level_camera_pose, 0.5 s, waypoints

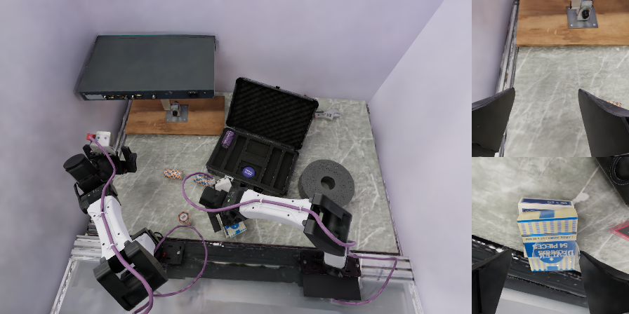R -3 902 205, -9 98 19, 92 1 39, 86. L -379 767 399, 4 36 93, 100 0 -4, 83. Camera 956, 2 89 46, 100 -2 0
R499725301491598519592501539086 L405692350504536593600500496083

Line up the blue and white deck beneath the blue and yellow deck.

R501734301492598518592500539087
